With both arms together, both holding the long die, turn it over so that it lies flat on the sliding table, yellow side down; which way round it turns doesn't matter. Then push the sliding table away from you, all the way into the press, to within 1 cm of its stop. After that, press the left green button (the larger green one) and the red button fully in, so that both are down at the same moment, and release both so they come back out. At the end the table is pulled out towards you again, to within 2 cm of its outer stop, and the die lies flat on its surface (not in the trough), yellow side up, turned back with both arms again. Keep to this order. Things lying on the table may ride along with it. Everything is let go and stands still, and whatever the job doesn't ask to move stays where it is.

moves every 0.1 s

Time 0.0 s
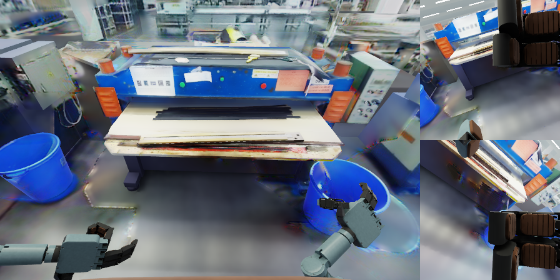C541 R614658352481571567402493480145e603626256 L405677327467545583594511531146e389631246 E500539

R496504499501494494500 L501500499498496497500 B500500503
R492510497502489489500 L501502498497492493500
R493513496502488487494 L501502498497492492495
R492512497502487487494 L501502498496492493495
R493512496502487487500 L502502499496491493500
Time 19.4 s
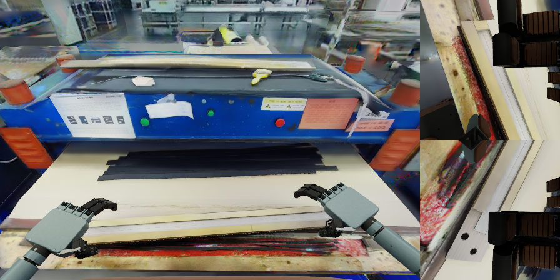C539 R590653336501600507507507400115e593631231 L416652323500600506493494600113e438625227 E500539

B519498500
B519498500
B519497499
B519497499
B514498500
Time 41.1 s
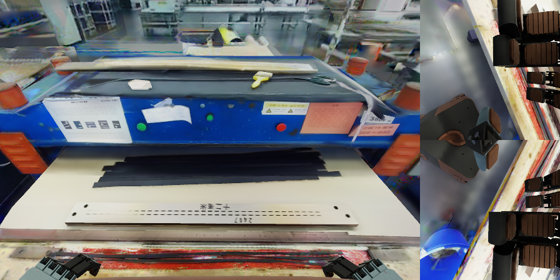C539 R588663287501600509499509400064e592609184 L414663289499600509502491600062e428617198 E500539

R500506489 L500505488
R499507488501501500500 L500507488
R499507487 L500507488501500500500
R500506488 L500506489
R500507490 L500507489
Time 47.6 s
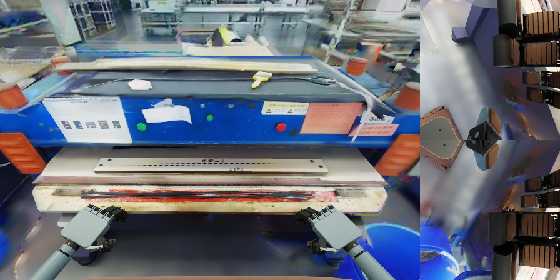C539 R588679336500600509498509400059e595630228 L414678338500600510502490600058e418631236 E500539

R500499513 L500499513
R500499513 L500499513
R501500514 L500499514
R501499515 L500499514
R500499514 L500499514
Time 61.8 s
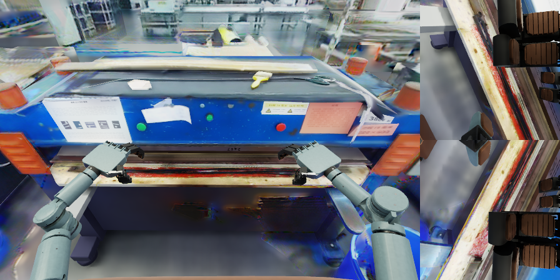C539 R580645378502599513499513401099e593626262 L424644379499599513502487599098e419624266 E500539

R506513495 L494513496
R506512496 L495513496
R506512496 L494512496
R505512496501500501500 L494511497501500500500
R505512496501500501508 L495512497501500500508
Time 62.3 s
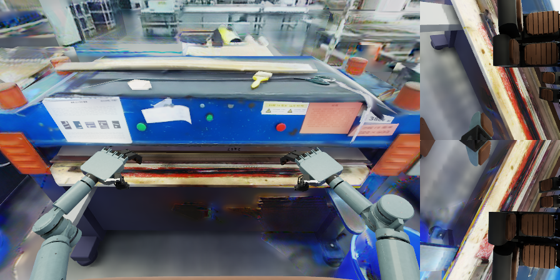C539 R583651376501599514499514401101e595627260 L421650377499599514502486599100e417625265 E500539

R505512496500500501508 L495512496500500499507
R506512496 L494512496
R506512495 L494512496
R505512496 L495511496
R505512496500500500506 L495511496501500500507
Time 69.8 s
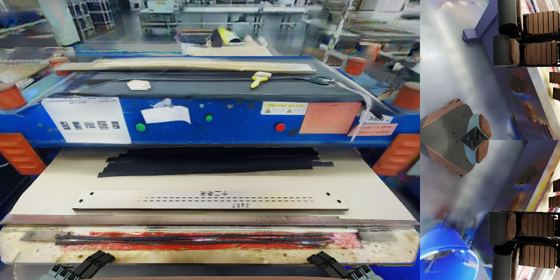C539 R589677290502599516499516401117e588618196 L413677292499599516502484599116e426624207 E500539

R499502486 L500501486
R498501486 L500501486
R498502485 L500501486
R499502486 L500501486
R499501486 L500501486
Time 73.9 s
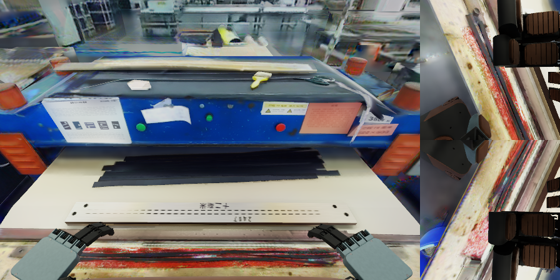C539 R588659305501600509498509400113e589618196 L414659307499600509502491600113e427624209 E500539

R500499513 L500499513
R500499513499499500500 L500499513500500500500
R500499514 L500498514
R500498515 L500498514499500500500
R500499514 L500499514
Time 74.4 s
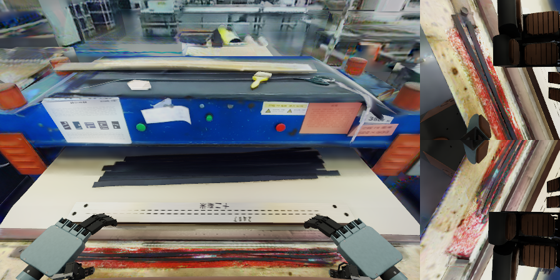C539 R588658312501600508499508400113e591622202 L414658314500600507502493600113e425626214 E500539

R500499514 L500499514
R500499514 L500499514
R500499514 L500499514
R500499514 L500499513
R500498514 L500499513
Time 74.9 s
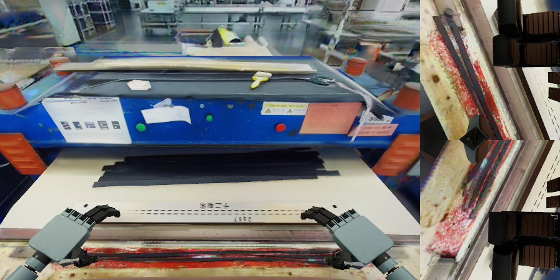C539 R588658319501600508499508400112e592625209 L414658321500600507502493600113e424628219 E500539

R500498514 L500499513
R500499514 L500499514500499499500
R500499514 L500499514
R500499514 L500498514
R500498514 L500498514
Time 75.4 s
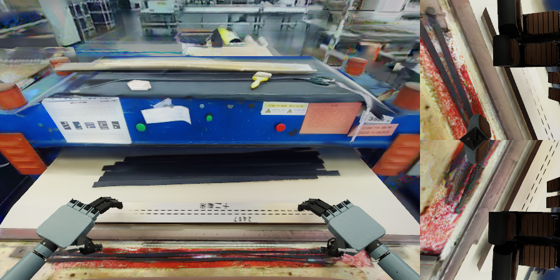C539 R588658327501600508499508400112e593628215 L414657329500600507501493600113e423630225 E500539

R500498514499500500500 L500499514499500500500
R500499514 L500499513
R500499514 L499499513
R500499512 L500499512
R500499511 L500499511
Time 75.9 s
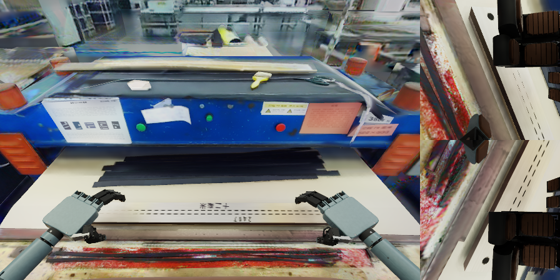C539 R588657334501600507499507400112e593630222 L414657335500600506501494600113e421631231 E500539

R500499510 L500499509
R500499509 L500499509
R500499508 L500499508
R500499507 L500499507
R500499507 L500500507
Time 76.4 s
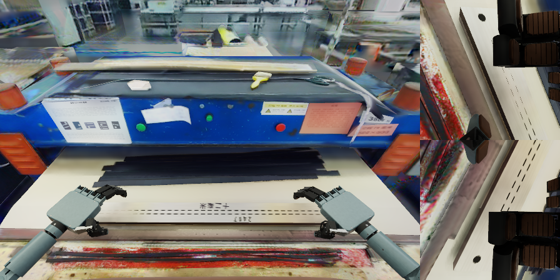C539 R588657338501600507499507400112e594630226 L414656340501600506501494600113e420631234 E500539

R500499506 L500500506
R500500506 L500499505
R500500505 L500499505
R500499504 L500500504
R500499504 L500500504
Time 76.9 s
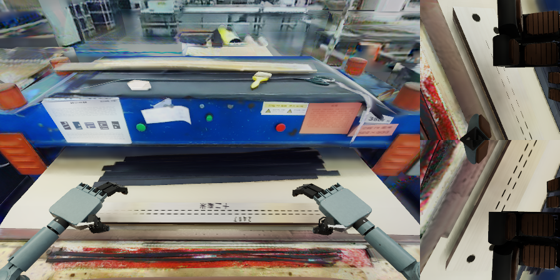C539 R588657340501600507499507400112e594631229 L414656342501600506501494600113e420631236 E500539

R500500503 L500500503
R500500503 L500500502
R500500503 L500500503
R500499503 L500500503
R501499503 L500500502
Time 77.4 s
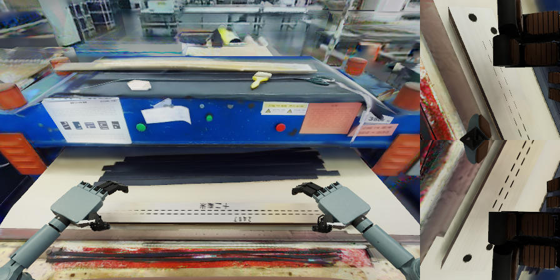C539 R588657342501600507499507400112e594631230 L414656344501600506501494600113e420631238 E500539

R501500503 L500499502
R500500502 L500500502
R500500502 L500500503
R500500503 L500500503
R500500503 L499500502
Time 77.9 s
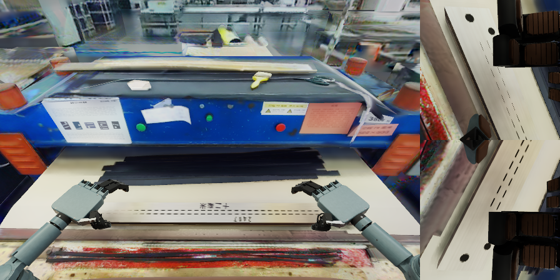C539 R588657343501600507499507400112e594631232 L414656345501600506501494600113e419631239 E500539

R500499502 L499500502
R500499502 L500500502
R500500503499500500500 L500500502499500500500
R500500502 L500500502
hold
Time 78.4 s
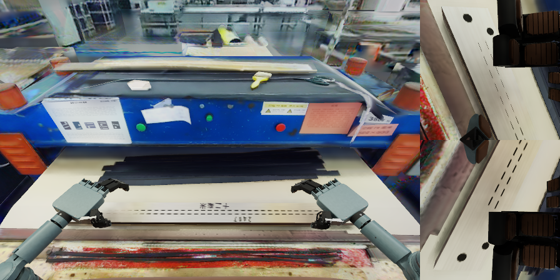C539 R588657344501600506499506400112e594631233 L414656346501600505501495600113e419631240 E500539

hold
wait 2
R500505500 L500505500
R500510501 L500509500
R500510501 L500509500
R500509500 L500509501500501500500
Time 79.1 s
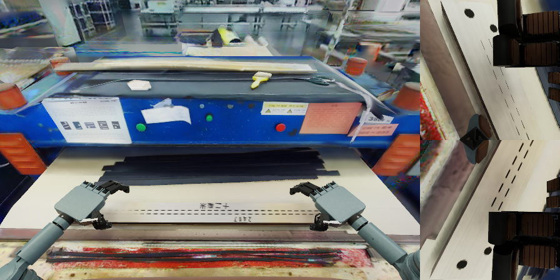C539 R588660344501600506499506400112e594631233 L413660346500600505501495600113e419631240 E500539

R500508500 L500508501
R500506500 L499506500
R500506500 L500506500
R500506500 L500506500
R500505500 L500505500
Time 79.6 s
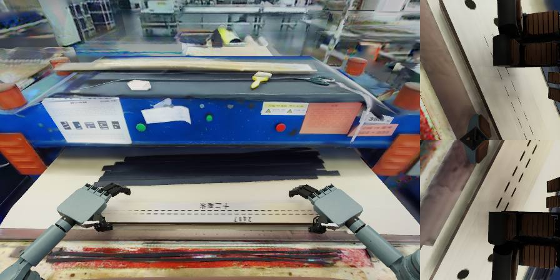C539 R587664344501600506499506400112e594631233 L413663346500600505502495600113e419631241 E500539

R500504500 L500504500
R500504500 L500504500
R500504500 L500504500
R500503500 L500503500
L500502500
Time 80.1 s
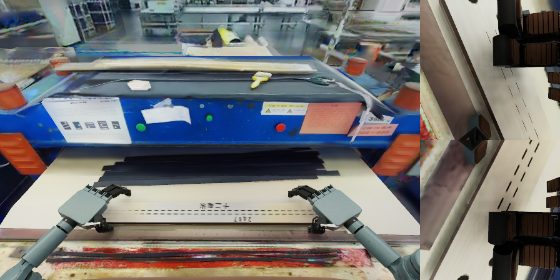C539 R587665345500600506499506400114e594631233 L413665346500600505502495600113e419631241 E500539

R500502500
R501501500501500500460 L500501500501500500460
R501501500500500500460 L500501499501500501460
R500501500500500500475 L500500500500500500474
R500500500500500500478 L500500500500500500477
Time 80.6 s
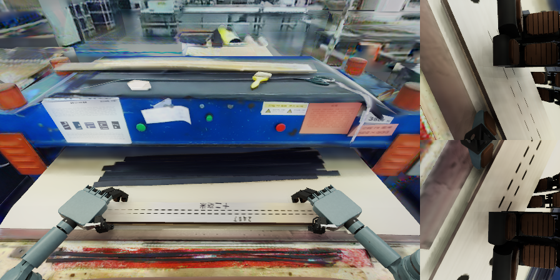C539 R588665345500600506499506400079e595631234 L413665346500600506502494600079e419631241 E500539

R500500500500500500480 L500500500500500500480
R500500500500500500481 L500500500500500500480
R500500500500500500481 L500501500500500501480
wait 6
R500494500 L500494500
R500488500 L500488500
R500491500 L500490500
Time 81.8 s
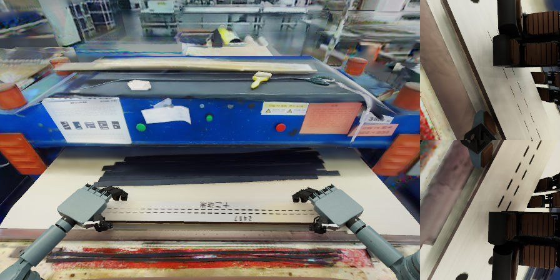C539 R588663344501600506499506400079e595631233 L413663346499600506502494600079e419631241 E500539

R500496500 L500496500
hold
hold
hold
R500500495 L500500494
R500500489 L500500488
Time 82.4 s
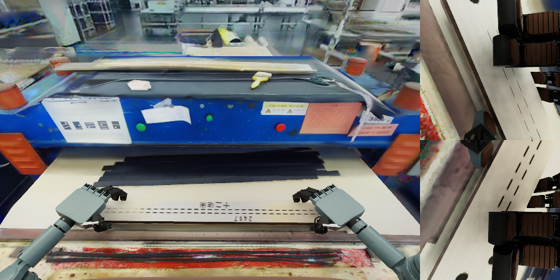C539 R588663343501600506499506400079e594631231 L413662344499600506502494600079e419631239 E500539

R500500486 L500500486
R500501485 L500501486
R500501486 L500501486
R500501487 L500501486
R500501486 L500501486
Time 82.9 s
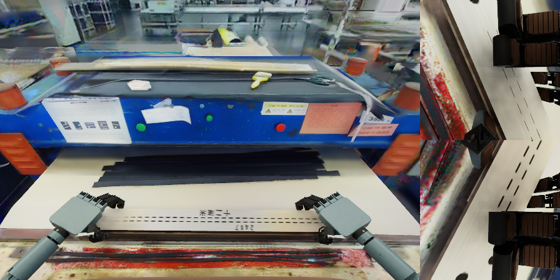C539 R588663335501600506499506400079e594630224 L413662337499600506502494600079e420631233 E500539

R500501487 L500501486
R500501487 L500501486
R500501486 L500501486
R501501486 L500501486
R500501486 L500501486
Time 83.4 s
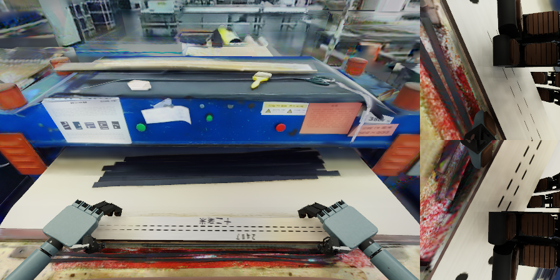C539 R588663328501600506500506400079e593629218 L413663329499600506502494600079e422630227 E500539

R500501486 L500501486500499499490
R500501486 L500501486
R500501486 L501501486
R500501487 L500501487
R501501487 L500502487
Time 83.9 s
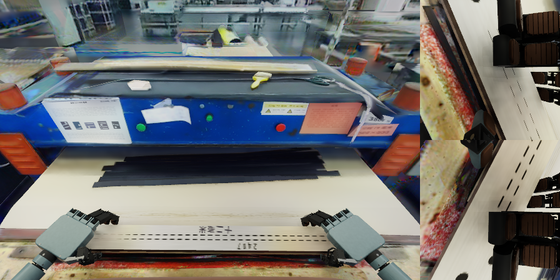C539 R588663321501600506500506400079e592626211 L414663322500600506501494600079e423629221 E500539

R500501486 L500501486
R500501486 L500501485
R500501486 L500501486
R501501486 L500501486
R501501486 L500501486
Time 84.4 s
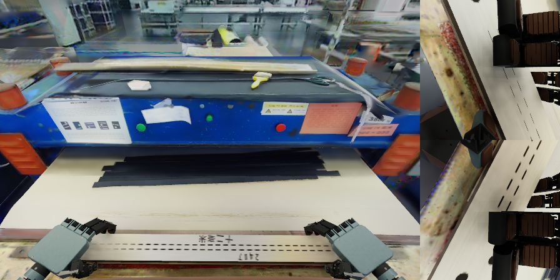C539 R588664313501600506500506400079e591624205 L414663315500600506501494600079e425627215 E500539

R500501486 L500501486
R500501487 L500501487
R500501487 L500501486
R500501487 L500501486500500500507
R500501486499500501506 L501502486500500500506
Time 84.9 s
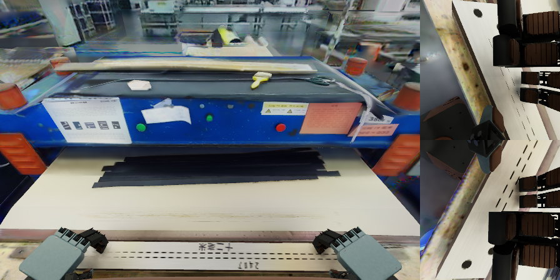C539 R588664307501600506499506400047e590621200 L414663308500600507501493600045e426625211 E500539

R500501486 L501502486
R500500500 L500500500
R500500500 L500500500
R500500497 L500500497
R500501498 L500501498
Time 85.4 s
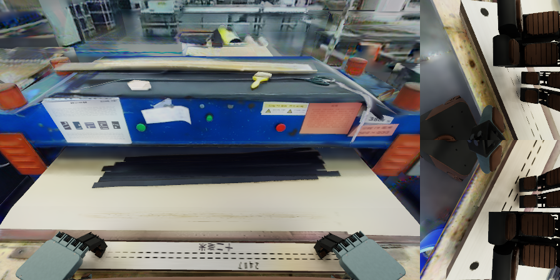C539 R588664305500600506499506400047e589620198 L414663306500600506501494600046e427624209 E500539

hold
hold
R500498504500500500540 L500498505500500500540
R500495509501500500540 L500495511501500500540
R500495510501500499530 L500495512501501500530
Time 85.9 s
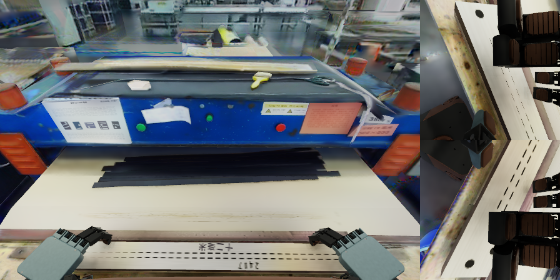C539 R588662307500600506499506400089e590620200 L414662308501600507501493600088e427624210 E500539

R500496509501500499516 L500496510500501500516
R499497506501500500507 L500497507500500501507
R500502504500500500511 L500502505500500501511
R500506503500500500510 L500506504500500500510
R500505502500500500505 L500504502
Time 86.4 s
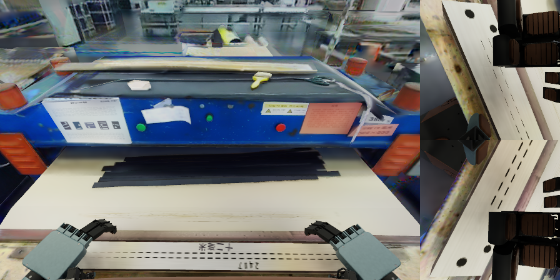C539 R588663310501600507499507400108e590622202 L414662311500600507502493600107e426626213 E500539

R500505500 L500504501
R500506500 L500506500
R500504500 L500504500
R499503500 L500504500
R499505500 L500505500
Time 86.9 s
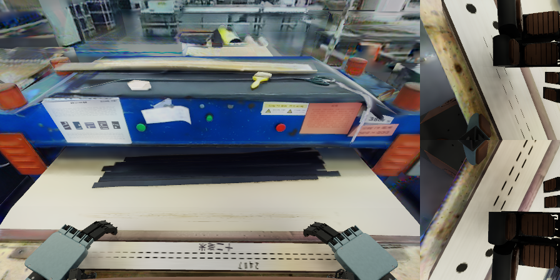C539 R588665310501600507499507400108e590622202 L414665312500600507501493600107e426626213 E500539

R500504500 L500505500
R500503500 L500503500
R500503500 L500502500
R500502500500500500460 L500502500500500500460
R500500500500500500460 L500501500500500500460
